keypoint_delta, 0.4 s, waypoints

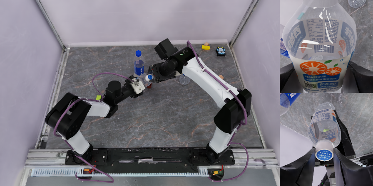R 32 716 492, -28 90 33, 27 41 -87, 30. L -21 811 523, 76 14 63, 50 49 -72, 52. Camera 948, -3 87 49, 100 3 0

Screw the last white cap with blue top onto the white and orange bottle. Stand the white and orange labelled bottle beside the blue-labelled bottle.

R499501502503496511506504492 L500501499478482531517521474
